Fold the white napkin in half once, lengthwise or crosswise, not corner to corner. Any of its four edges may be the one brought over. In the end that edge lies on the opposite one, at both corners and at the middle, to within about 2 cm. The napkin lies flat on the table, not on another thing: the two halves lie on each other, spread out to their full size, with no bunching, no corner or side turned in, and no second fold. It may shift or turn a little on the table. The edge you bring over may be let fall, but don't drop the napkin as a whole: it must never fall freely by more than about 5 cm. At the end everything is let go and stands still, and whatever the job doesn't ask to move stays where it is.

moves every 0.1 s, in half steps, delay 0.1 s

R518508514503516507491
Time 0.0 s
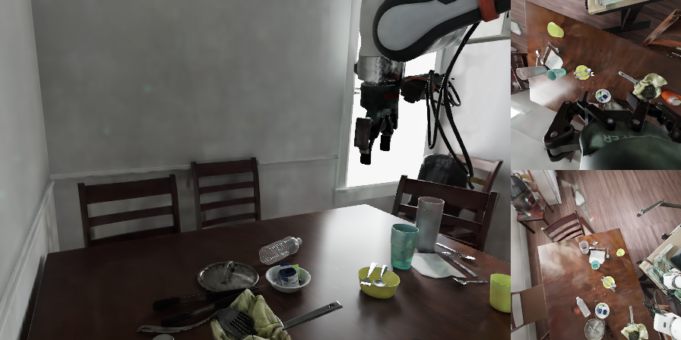C512 R569537437512597520432523430089e634466328

R534514527503530515491
R553526543505540519485
R566532551506542522492
R561532544504536521494
R557534541504536521492
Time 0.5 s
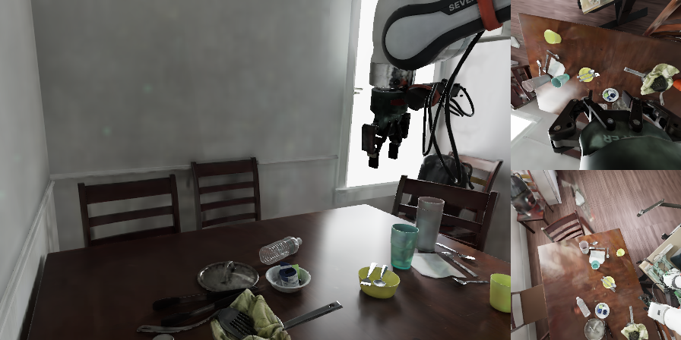C512 R577540443509597521420519444071e635466328

R557536541506538522492
R550532538506534520494
R551536540506536520491
R553540545506538522491
R547538542505534519494
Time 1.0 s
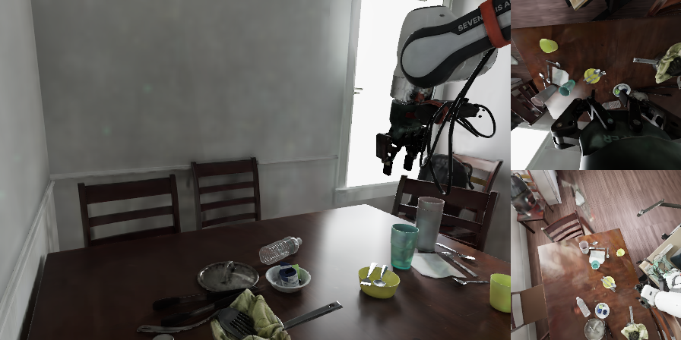C512 R589547452503597523407511465054e635466328

R553542545505536519492
R554546547504538521492
R549542544505534519493
R550546546505536519492
R552548549505538519492
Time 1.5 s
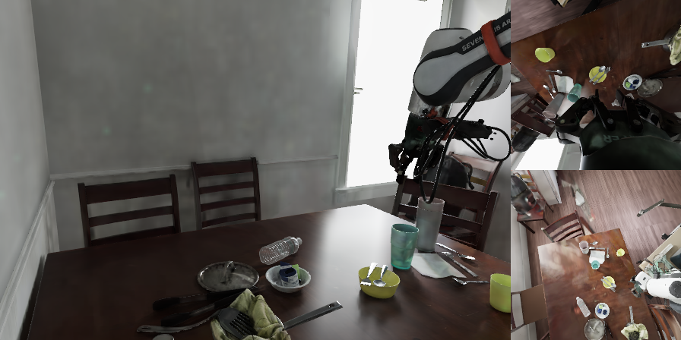C512 R600555460498597525401501486043e634465332

R547544543505536519494
R550548546505536519491
R554550547506538520491
R549546544505534517494
R553550545505536517492
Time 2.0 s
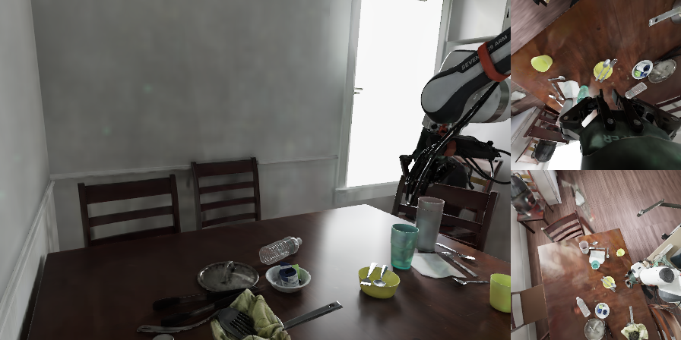C512 R611564468493595529401491508028e633465338

R552552549505538517492
R549548544505536517493
R552552547505536517500
R554556549505538517500
R550550546505534515500
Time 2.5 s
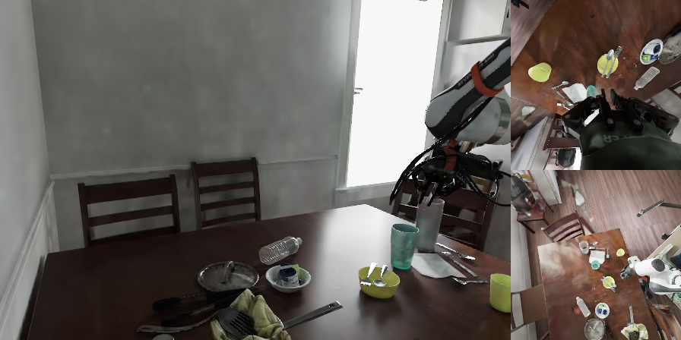C512 R619572475490594533406480527020e630466345

R552554547505534515500
R555556551507534516500
R551550550506530513500
R555554555506532511500
R556556559506534511500
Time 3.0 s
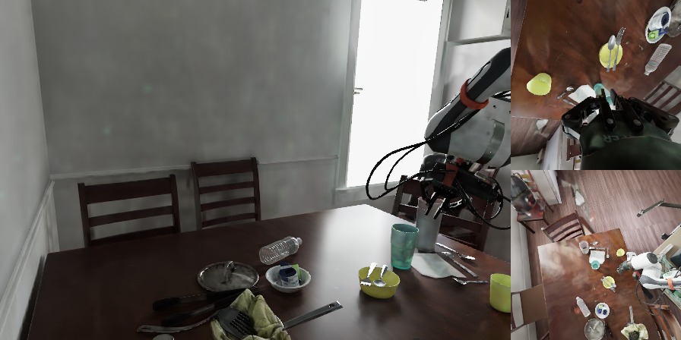C512 R628583481487592537418469548020e626468356

R550552556506530511500
R554558557506530511500
R556562559506532513500
R550556556506530511500
R552560557506532511500
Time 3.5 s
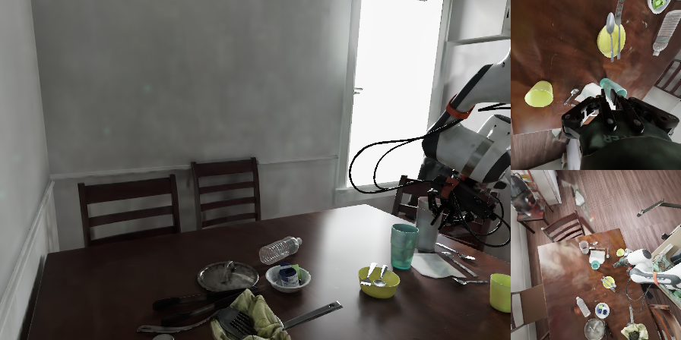C512 R638595488487590543435460565020e621473370

R552564559508534512500
R546558556508530512500
R548564556508530512500
R550568556508532514500
R545562553506530511500
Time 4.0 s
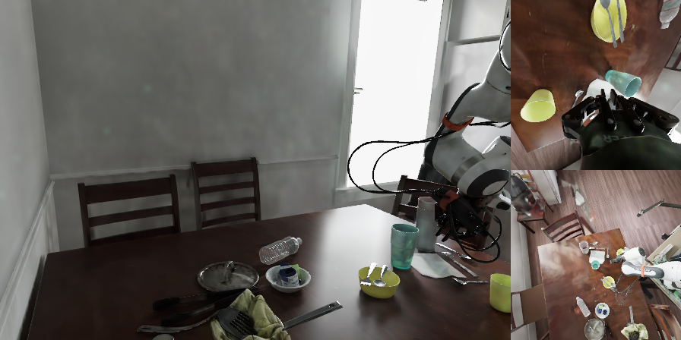C512 R646605494488588547453454575020e620479381

R547568554506532511500
R547572554508534514500
R541566551508532512500
R543572551508532512500
R542572549508532512500
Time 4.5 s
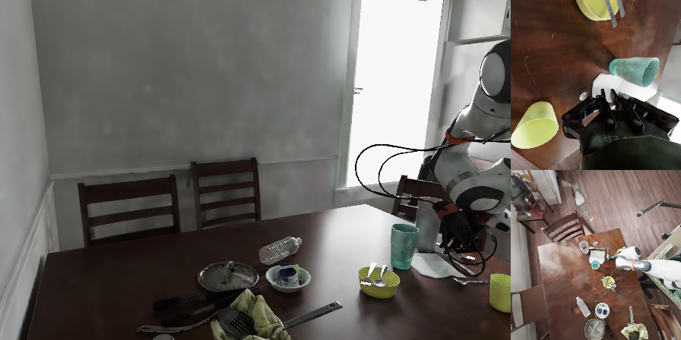C512 R654619500491585551477448582020e621489393

R540568546508532512500
R531550539507522507500
R526542533506512503500
R520534532504506499500
R517530530
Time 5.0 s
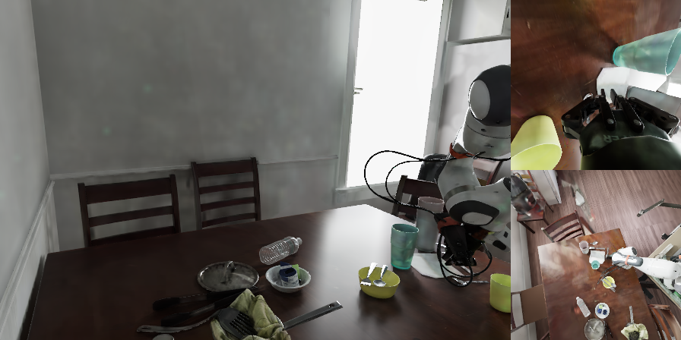C512 R658629504492584554490446583020e623497401

R516526525
R514524523
R512522521
R512518521
R513518519
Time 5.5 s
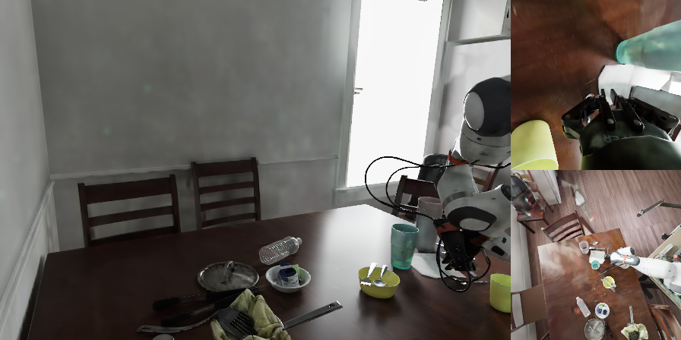C512 R660634506494584554491446584020e623502404

R511518518
R509514518
R505508515
R503502515
R504500513
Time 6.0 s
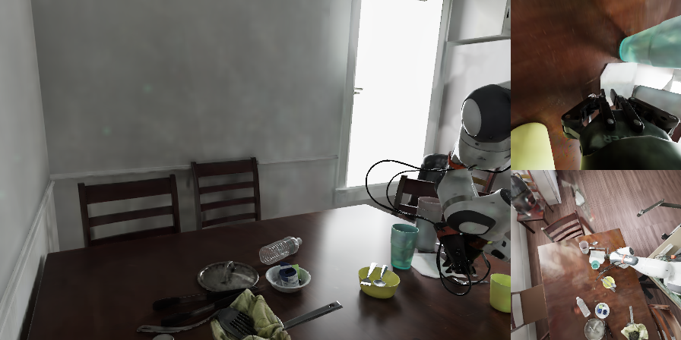C512 R661636507494584554491446584020e624504405

R504498513
R504498513
R504500511
R503500507
hold
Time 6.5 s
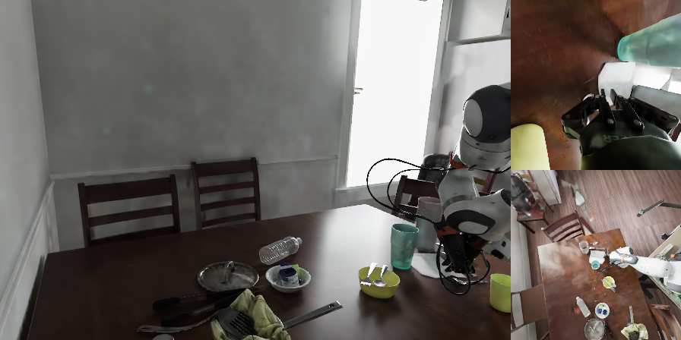C512 R662636508494583555491445583020e625505406

hold
hold
hold
hold
hold
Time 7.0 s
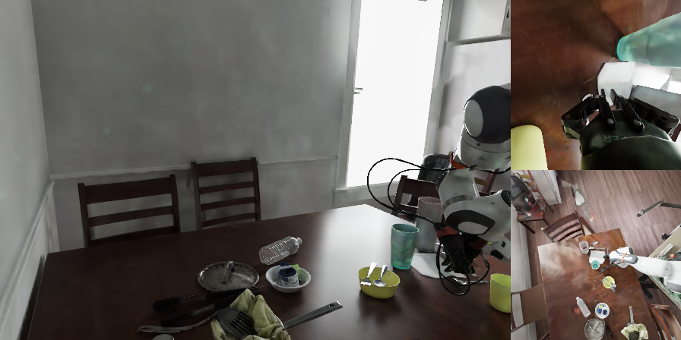C512 R662636509494583555491444582020e625505406

hold
R500506498
R498512498
R496516497
R496520499
R496522501
R496520501
R497518504
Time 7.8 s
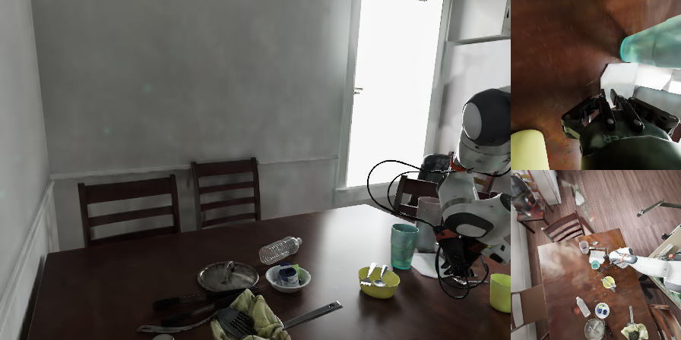C512 R661639508493583555491444583020e625507407

R499514504
R499512504
R500510502
R500510502
R500510502
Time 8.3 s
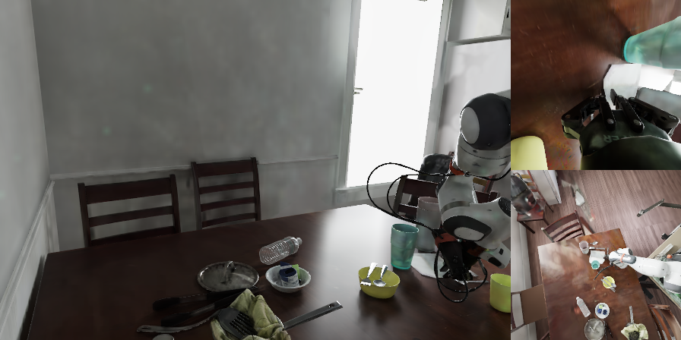C512 R661642508493583555491444583020e625508408

R500510502
R500510502
R500510502
R500512502
R500516500
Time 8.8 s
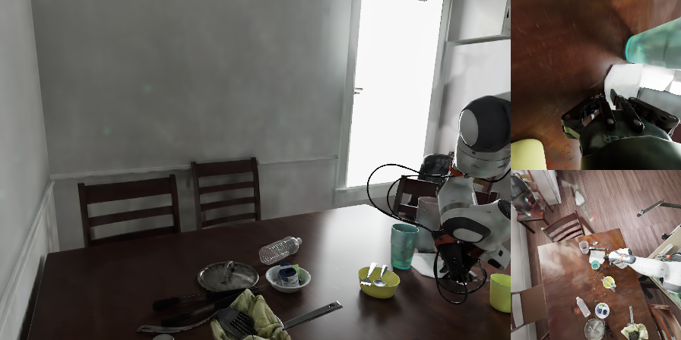C512 R661643509494583556491444582020e625509408

R500518500
R500522498
R500500500
R500500500500500500500
hold
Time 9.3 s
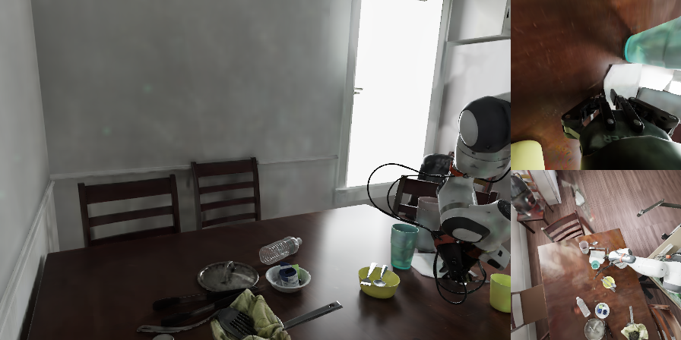C512 R661643509494583556491444582020e625510408

hold
R500506500
R500510500
R500512500500500500480
R500514500500500500480
R500514500500500500483
R500508502500500500492
R500508500500498500491
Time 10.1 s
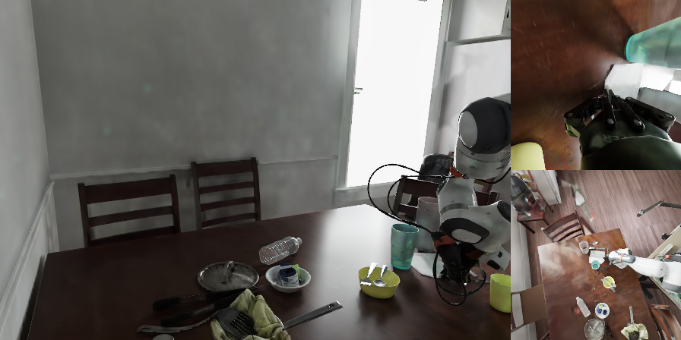C512 R661643509494582556492443582009e625510409

R500508500500498500491
R500508500
R500508500
R500508500
R500508498
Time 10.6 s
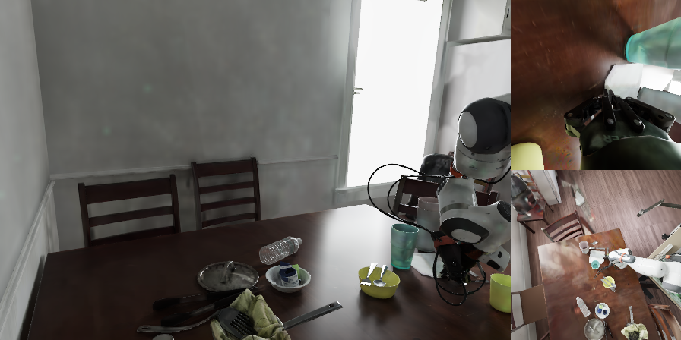C512 R661644509494582556491443582009e625510408

R500508498
R500508498
R501484492492500500491
R500460488484500499491
R502436478476500499491
R500414467472502499491
R497398461466504498491
R489392453460504498491
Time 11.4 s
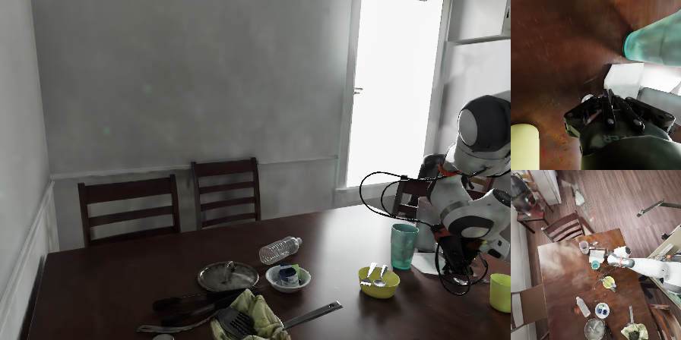C512 R663637510496589546487454588009e622508407

R480402464453506501491
R480414476449508500491
R486434497447508498491
R494450521448508496491
R503470535448508494491
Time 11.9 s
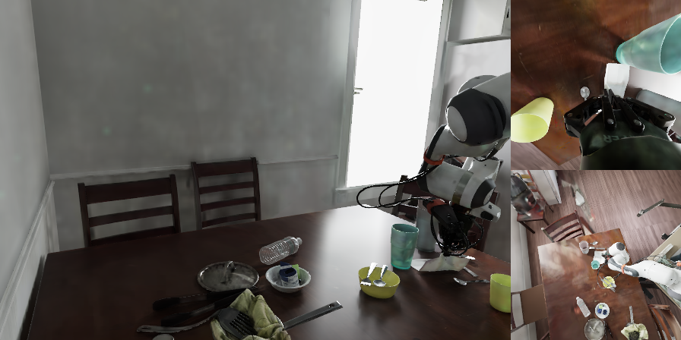C512 R659622510495598520486480597009e616505405

R512490543447508490491
R517514552454508487491
R519528561462508487491
R521538561476508487491
R520540555486506489491
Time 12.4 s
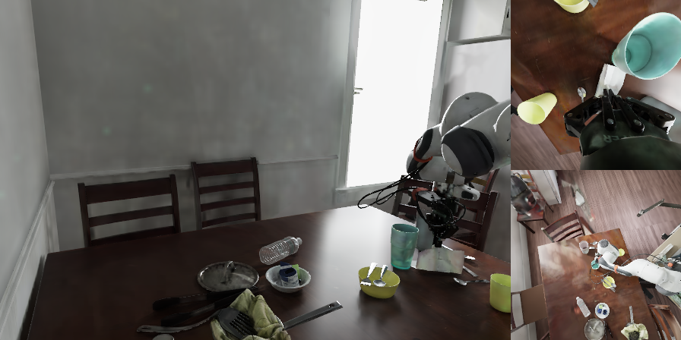C512 R657622518496600498486502599009e619519412

R518534546492506490491
R515514529493506493491
R514504523495508493491
R511496516497508493491
R510494514497508493491
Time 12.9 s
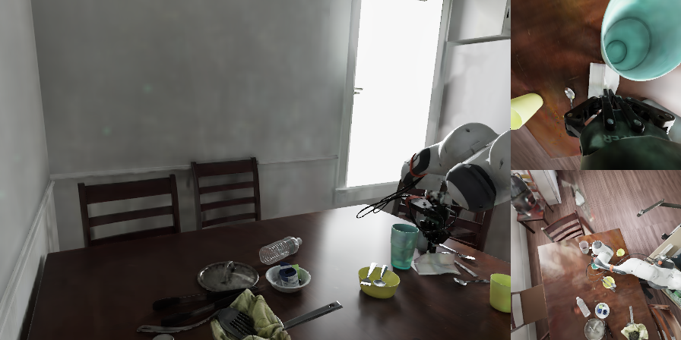C512 R657631526498600496486504599009e626535416

R508496510497508495491
R509496508497508495491
R511498506497508495491
R511498506497508495491
R509494504497508495491
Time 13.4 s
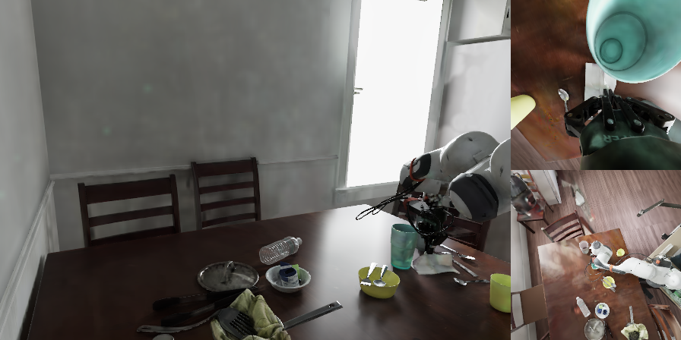C512 R657633529498600498486502599009e629540417

R510488500497508495491
R511484496495508495491
R509482494495508495491
R509482494495508495491
R510482492495508495491
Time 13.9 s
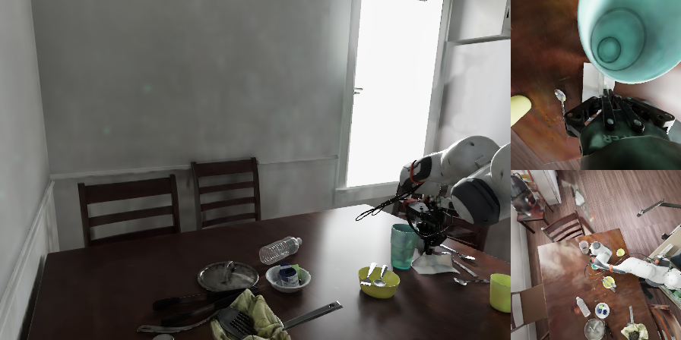C512 R657634530498600498486501599008e630543417

R509484494495506495491
R505488493496504497491
R503492496
R500498498
hold
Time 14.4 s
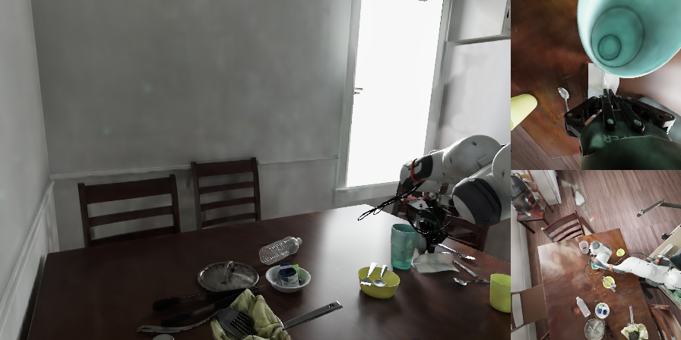C512 R659632530500600496489504599008e631543417

hold
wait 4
R499498504
R498500510
R499500516
R501504518
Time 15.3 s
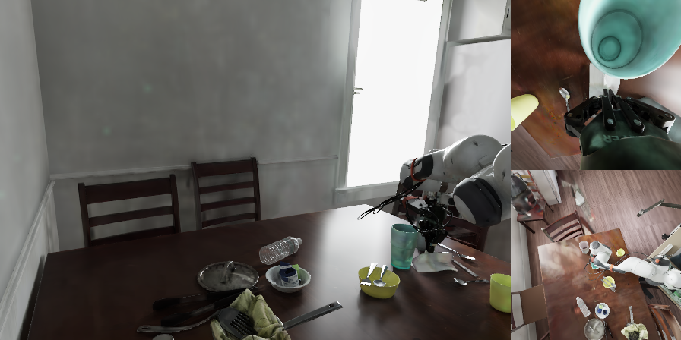C512 R658632530500600496489504599008e632544417

R503510515
R504514513
R500516508
R497512507
R495510505
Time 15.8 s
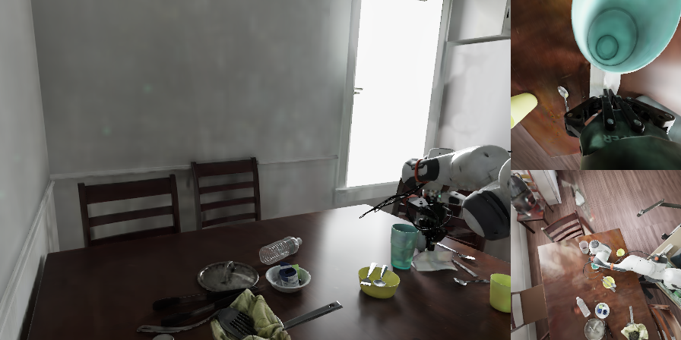C512 R659631531500600496489504599008e637551416

R495508505
R498506502
Re496498501
hold
hold
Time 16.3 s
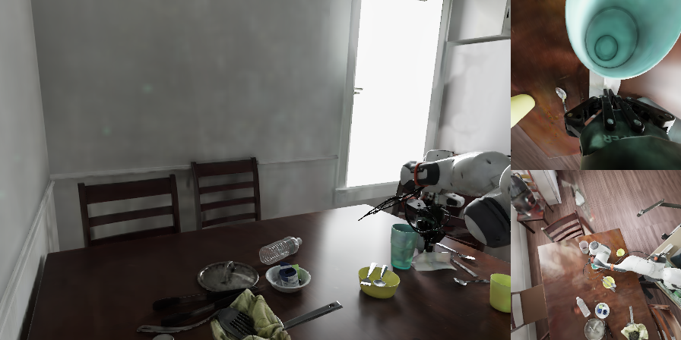C512 R658633532501600496489504599008e639554416

R500496502
R499494504
R497494504
R498496502
R500496502
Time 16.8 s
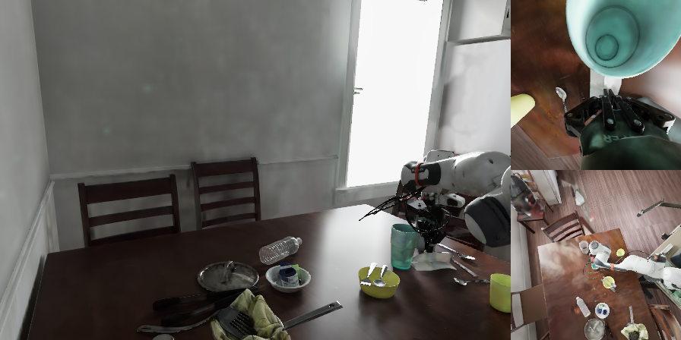C512 R658633532500600496489504599008e639554416

hold
hold
hold
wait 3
R501494492
R501486484498502500491
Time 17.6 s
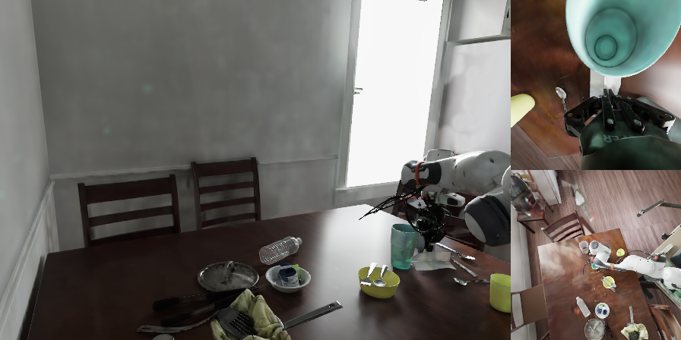C512 R658632532500600497489503599008e638552416

R502470470e426364504
R501458441e406322492
R501446411
R507466398489502502491
R527510348479506504491
